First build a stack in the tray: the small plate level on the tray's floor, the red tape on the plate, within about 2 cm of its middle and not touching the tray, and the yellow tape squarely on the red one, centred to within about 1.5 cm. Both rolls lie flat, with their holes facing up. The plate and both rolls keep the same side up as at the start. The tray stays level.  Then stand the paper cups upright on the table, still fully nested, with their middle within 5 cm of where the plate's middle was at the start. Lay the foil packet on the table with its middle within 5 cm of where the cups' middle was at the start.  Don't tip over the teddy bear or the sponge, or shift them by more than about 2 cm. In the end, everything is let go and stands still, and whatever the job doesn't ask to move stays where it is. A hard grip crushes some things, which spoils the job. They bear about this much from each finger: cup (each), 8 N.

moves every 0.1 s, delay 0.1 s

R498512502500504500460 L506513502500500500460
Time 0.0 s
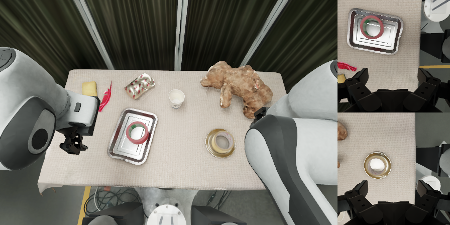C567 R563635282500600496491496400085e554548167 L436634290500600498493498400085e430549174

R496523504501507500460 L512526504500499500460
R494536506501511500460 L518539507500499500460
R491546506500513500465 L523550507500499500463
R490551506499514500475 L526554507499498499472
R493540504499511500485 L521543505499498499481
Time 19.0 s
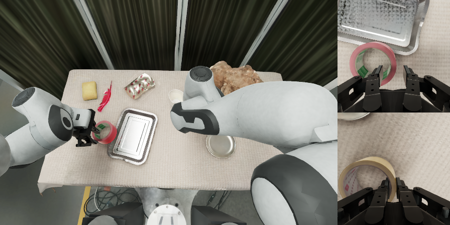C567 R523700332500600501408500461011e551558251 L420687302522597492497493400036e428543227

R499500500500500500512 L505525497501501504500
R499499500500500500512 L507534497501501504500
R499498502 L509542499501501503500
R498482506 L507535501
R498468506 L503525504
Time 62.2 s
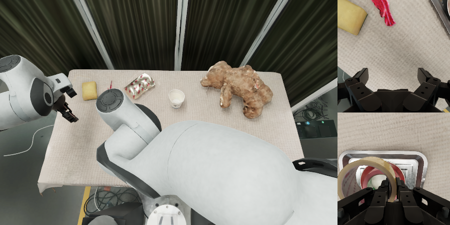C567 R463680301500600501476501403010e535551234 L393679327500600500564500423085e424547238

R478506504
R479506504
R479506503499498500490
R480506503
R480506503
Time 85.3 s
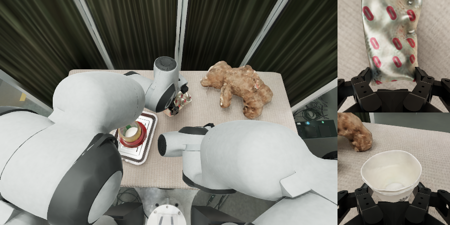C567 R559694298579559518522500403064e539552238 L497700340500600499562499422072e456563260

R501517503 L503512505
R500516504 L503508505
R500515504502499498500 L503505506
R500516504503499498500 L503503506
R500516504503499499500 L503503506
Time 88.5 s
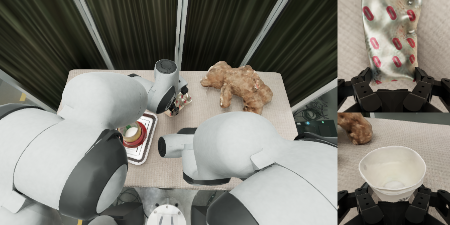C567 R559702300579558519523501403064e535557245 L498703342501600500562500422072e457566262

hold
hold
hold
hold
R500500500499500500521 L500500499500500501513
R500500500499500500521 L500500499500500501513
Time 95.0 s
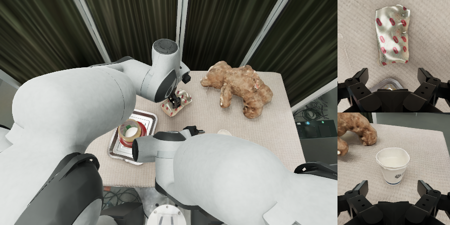C567 R540687294579558519523500403084e534551233 L498681342501600500562500422085e452556252

hold
hold
hold
hold
hold
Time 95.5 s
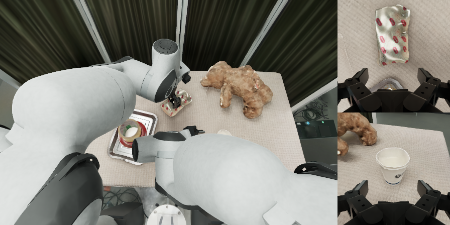C567 R540687294579558519523500403084e534551233 L498681342501600500562500422085e452556252

done
